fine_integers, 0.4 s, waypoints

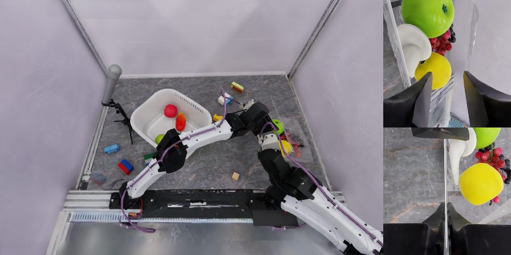R 172 -290 122, 82 -15 -55, 9 -92 38, 2. L 274 -310 152, 37 -74 -56, 8 -58 81, 38. Camera -112 15 853, 50 3 -87, 1 -100 -3
17191,-29026,12224,24978,3681,12950,198,27358,-31028,15185,21714,2972,3668,3821

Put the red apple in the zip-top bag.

17177,-29022,12202,25005,3683,12936,0,26355,-25156,19791,21768,2928,3703,4281
